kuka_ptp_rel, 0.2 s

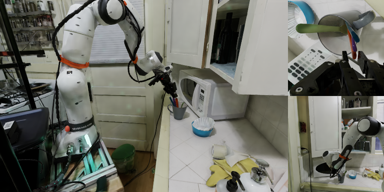R joints -5 17 16 -123 -61 134 57, 602 11 143, 28 -52 -81, 9 85 -52, 24. Camera -9 -688 500, 44 82 -36, 88 -48 -3

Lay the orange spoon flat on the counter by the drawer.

PTP_REL {A1 -0.05, A2 1.08, A3 -0.57, A4 0.50, A5 -0.73, A6 0.53, A7 0.46}
GRIP(23.2)
